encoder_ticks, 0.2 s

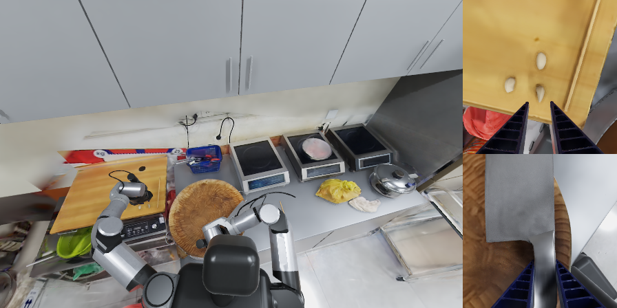R joints -113 -24 89 -114 -82 89 61, 293 -12 160, 38 -26 -88, -57 -82 0, 28. L joints 85 135 71 -65 111 55 61, 464 526 168, 27 15 -95, 50 -87 0, 30. Camera -41 -24 1239, 66 3 -75, 5 -100 1
757,1775,3060,756,1114,3065,2746,28,3015,3584,2857,1308,3312,2676,2746,30

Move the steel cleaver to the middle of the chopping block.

754,1780,3059,770,1118,3061,2717,0,3015,3584,2857,1308,3312,2676,2746,31
